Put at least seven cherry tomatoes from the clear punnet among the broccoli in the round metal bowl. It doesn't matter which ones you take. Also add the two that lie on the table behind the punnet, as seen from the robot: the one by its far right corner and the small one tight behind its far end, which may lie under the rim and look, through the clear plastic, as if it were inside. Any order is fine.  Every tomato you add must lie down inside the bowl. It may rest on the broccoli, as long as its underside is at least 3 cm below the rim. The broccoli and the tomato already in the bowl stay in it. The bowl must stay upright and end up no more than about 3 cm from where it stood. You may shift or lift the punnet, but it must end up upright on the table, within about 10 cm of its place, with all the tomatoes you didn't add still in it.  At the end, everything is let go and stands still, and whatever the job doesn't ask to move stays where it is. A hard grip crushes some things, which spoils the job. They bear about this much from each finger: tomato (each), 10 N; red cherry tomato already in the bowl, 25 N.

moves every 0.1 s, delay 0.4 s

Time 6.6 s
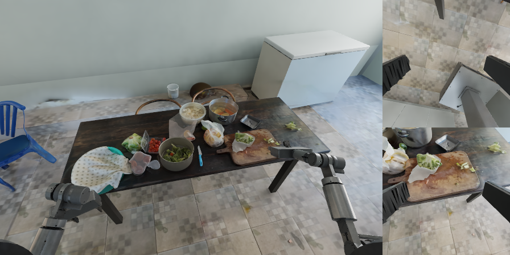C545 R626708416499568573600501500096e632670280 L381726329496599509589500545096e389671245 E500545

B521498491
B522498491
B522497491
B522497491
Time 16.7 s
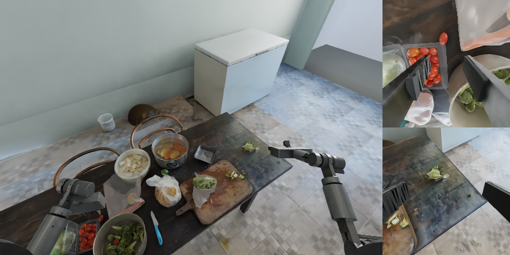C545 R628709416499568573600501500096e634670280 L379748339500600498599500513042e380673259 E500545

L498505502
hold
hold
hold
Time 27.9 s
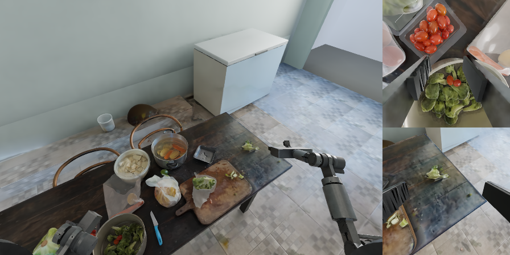C545 R627709416499568573600501500096e634670280 L381740312480594529539480590040e388661212 E500545

L494511497501497501500
L498505499
Le495500500
Le495500500
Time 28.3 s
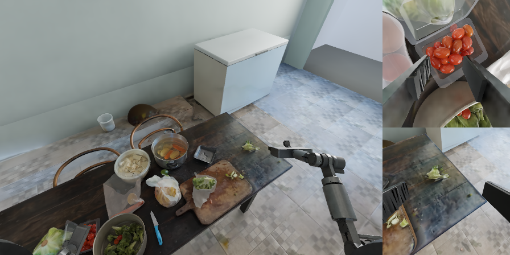C545 R628709416499568573600501500096e634670280 L371751307470589534524472593040e386657204 E500545

hold
hold
hold
L498506502496497499494
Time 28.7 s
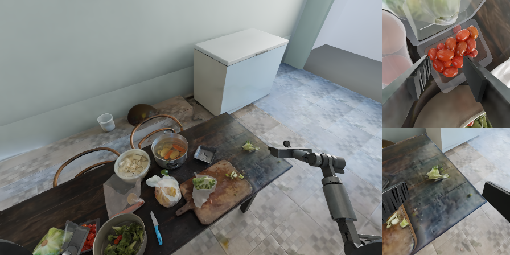C545 R628709416499568573600501500096e634670280 L371752306469589535522471593040e384657205 E500545

L495512505492493498494
L494516509494494499500
L493519509496496499500e489513524
L493517506498497499500e485509516
L493513505
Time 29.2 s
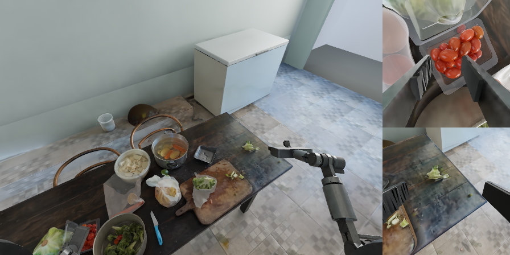C545 R628709416499568573600501500096e634670280 L370755307469591527517478596035e383660209 E500545

L496509502
L498505502
L499502501
hold
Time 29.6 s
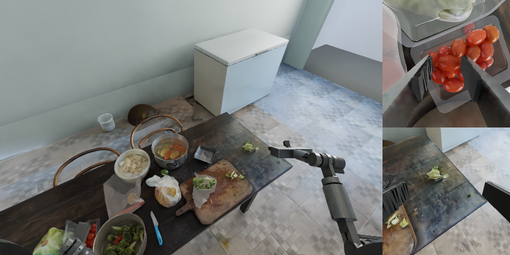C545 R628709416499568573600501500096e634670280 L367763309469592522513481597035e381664217 E500545

hold
hold
hold
L500500500500500500495
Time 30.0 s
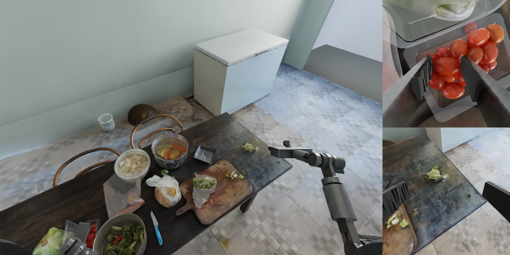C545 R628709416499568573600501500096e634670280 L367764310469592522513481597035e381664218 E500545

L500500500500500500495
hold
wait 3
L501496499
L502493499
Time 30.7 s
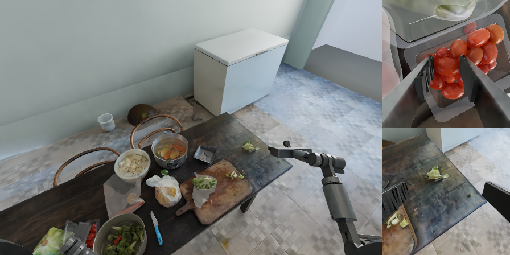C545 R628709416499568573600501500096e634670280 L366764310469592522513481597031e381664217 E500545

L506487497
L508480496
L513473497498501498500
L518468498497501496500e498498497
L517471499498501495500e496499499
L514475500498501496500
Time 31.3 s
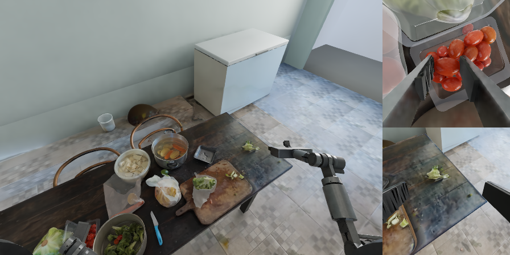C545 R628709416499568573600501500096e634670280 L368758309469592522512481597031e382663216 E500545

L510483500
L507490501500500499500
L503495500e493501502
Le491501502
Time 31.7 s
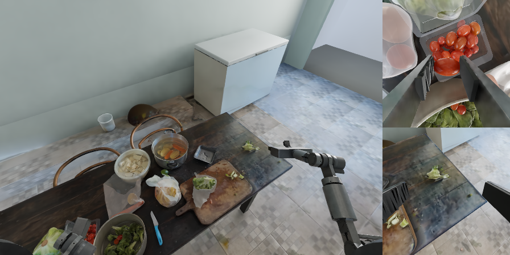C545 R628709416499568573600501500096e634670280 L375745307475595518512485598031e382663214 E500545

hold
hold
hold
hold
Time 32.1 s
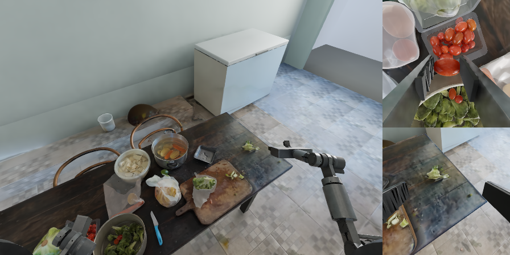C545 R628709416499568573600501500096e634670280 L377743308475595518512485598031e382663215 E500545

hold
L505497500499501498500
L509494500498501497500
L519491500497501495500
L531489499496501493500
L544494499495501491500
L554500498493501490500e513506518
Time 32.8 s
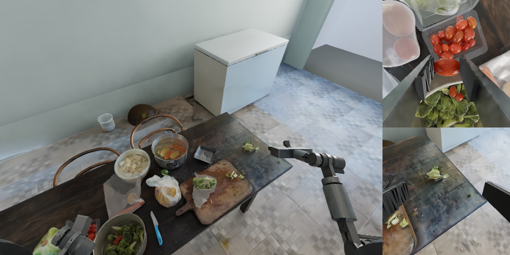C545 R628709416499568573600501500096e634670280 L379742307478596517513486598031e383663216 E500545

L547515498494501491500e504507518
L536530500496502492500
L524534499497501495500
L514533499498500497500
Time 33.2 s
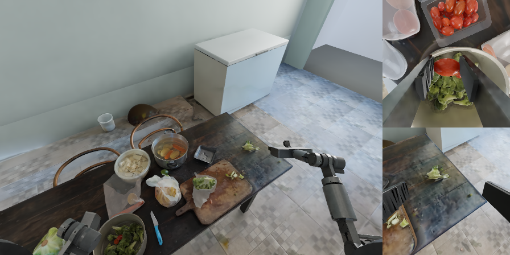C545 R628709416499568573600501500096e634670280 L398739306491599508513494599031e388665220 E500545

L508527499498500498500e491504510
L504522500498500499500e489504510
L502515500
L501508500
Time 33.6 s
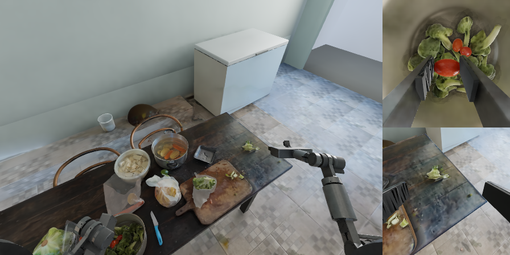C545 R628709416499568573600501500096e634670280 L410754305500600503514497599031e389667226 E500545

L500504500
hold
hold
hold
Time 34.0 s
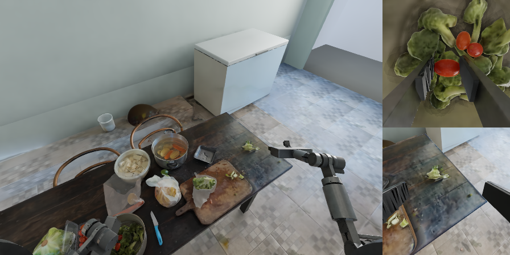C545 R628709416499568573600501500096e634670280 L411761305501600501514499599031e387668228 E500545

L500496500500500499509
L500492500500500499509
L499485500
L498478500
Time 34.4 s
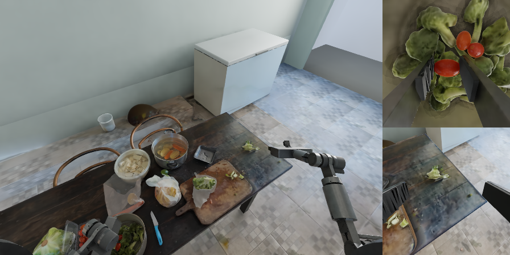C545 R628709416499568573600501500096e634670280 L411761305501600501514499599031e387668228 E500545

L493470502501501500500e490499497
L488464503e487500497
L472467507502501500500
L459472512503501499500
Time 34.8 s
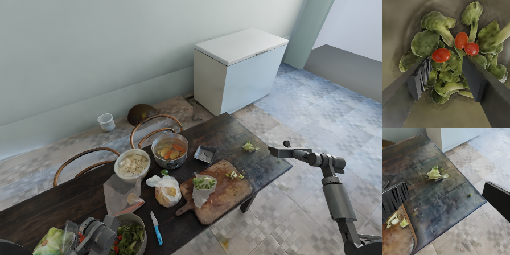C545 R628709416499568573600501500096e634670280 L410754305502600501514499599039e385668228 E500545

L449486514504501499500
L444499515504501500500
L448514512503501500500
L457525511503501500500
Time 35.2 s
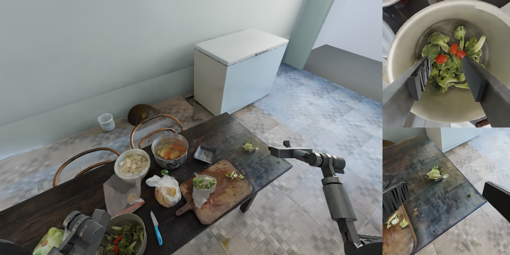C545 R628709416499568573600501500096e634670280 L399740308503600504516496599039e378667227 E500545

L470527506e489499501
L481526503501501500500e497500501
L490518502
L494511500
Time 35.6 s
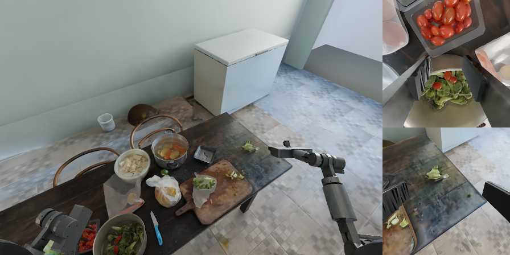C545 R628709416499568573600501500096e634670280 L377745315504599510517490598039e366667227 E500545

L498505500
hold
hold
hold
